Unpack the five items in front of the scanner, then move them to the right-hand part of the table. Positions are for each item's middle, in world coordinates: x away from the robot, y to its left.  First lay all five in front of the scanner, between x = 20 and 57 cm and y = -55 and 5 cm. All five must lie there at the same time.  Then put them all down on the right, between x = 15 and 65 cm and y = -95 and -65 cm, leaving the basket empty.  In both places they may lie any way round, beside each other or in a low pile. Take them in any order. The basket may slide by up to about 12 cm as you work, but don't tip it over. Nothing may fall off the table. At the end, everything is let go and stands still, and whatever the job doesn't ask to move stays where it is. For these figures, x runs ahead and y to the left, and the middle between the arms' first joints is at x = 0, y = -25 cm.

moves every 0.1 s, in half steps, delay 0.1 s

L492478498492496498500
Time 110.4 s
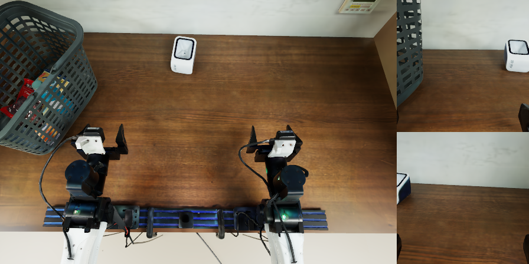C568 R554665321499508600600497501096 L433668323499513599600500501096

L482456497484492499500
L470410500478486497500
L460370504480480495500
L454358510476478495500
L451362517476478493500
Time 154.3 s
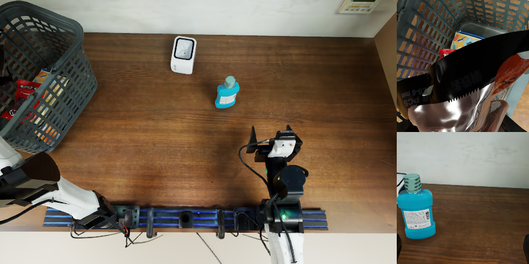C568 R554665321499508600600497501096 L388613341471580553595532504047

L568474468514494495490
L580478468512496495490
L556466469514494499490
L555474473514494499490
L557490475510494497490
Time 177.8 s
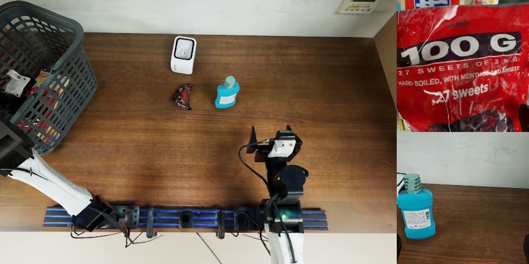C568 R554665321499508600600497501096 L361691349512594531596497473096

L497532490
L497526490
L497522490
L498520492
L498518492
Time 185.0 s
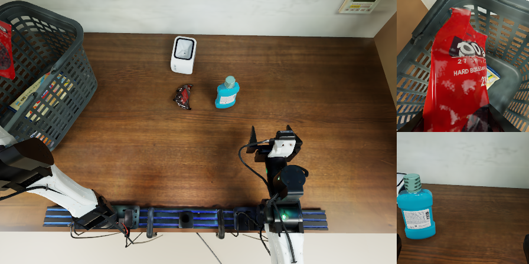C568 R554665321499508600600497501096 L379612353470573562595522520042

L585430445520494497490
L579450446514500497490
L583462442512504497490
L595464437510508497490
L581456442514508499490
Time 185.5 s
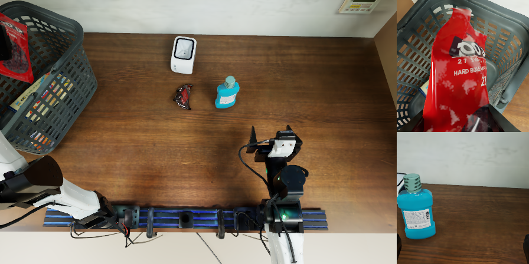C568 R554665321499508600600497501096 L394610346474574562597518518042

L577458438514510499490
L581472436512512497490
L593480433510516497490
L575474440510512497490
L571480442512514495490
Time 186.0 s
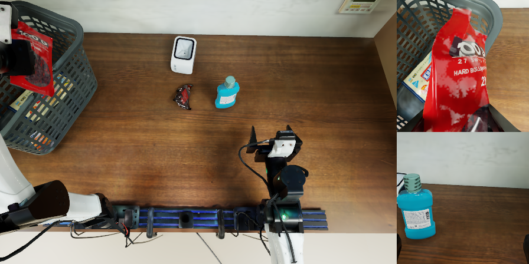C568 R554665321499508600600497501096 L406611339481576562598516510042

L573494444510516495490
L585504443508520494490
L568490452512514495490
L564494465514514491490
L569508474513514487490
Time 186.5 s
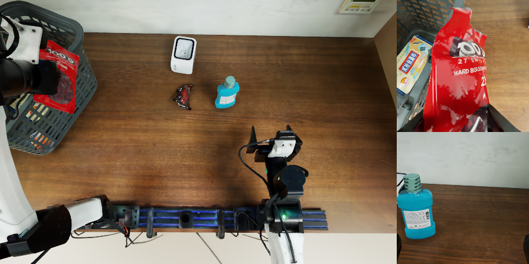C568 R554665321499508600600497501096 L419617332490579561599514499042

L579522476509516483490
L563508477509512483490
L561506487511510481490
L566510499513508477490
L576522500511510473490
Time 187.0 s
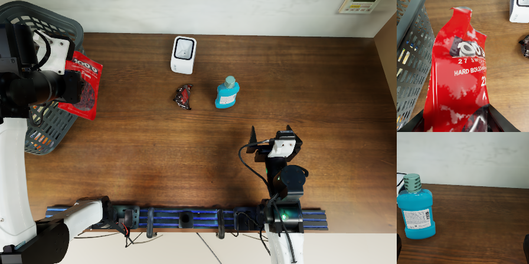C568 R554665321499508600600497501096 L429627333499580560599508491042

L562510495509508478490
L562510495509506476490
L566510501509506474490
L572522502507506472490
L560510495507504476490
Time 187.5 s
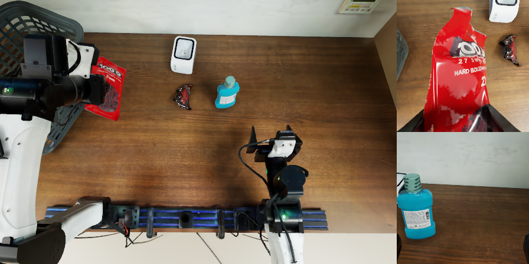C568 R554665321499508600600497501096 L440637337510581558599497487042

L560512493505504474490
L566518495503504472490
L574528492500506470490
L561514489501506474490
L561518483499506476490
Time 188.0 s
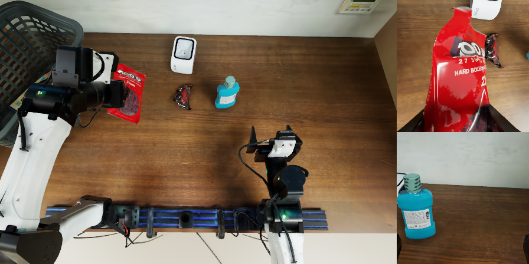C568 R554665321499508600600497501096 L451649339522581554598484486042

L565522481501506474490
L573534474497506472490
L559518475499504476490
L556512469499506476490
L558516467499506476490
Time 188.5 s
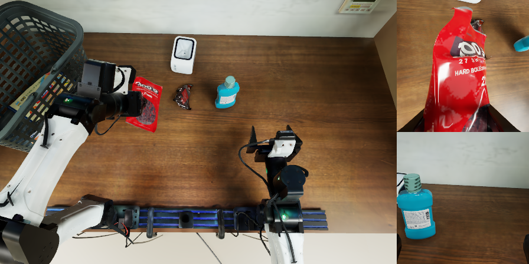C568 R554665321499508600600497501096 L460660337530581550596475485042

L564528457497508474490
L552510463499506476490
L548510463499506478490
L550512463501504476490
L554526457497506476490
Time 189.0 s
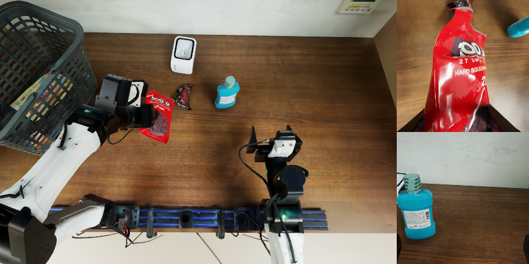C568 R554665321499508600600497501096 L467672332537582544593466485042

L544512462497504478490
L540514468497502480490
L541522474497502480490
L540538470493502480490
L535530472491500482490
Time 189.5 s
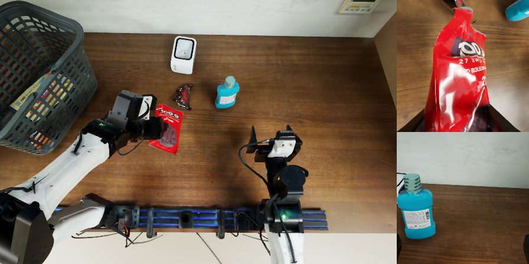C568 R554665321499508600600497501096 L473683327543581539590459486042

L529526476493500484490
L527516487497498484490
L524514491497500486490
L521510489497500488490
L522502491499500488490
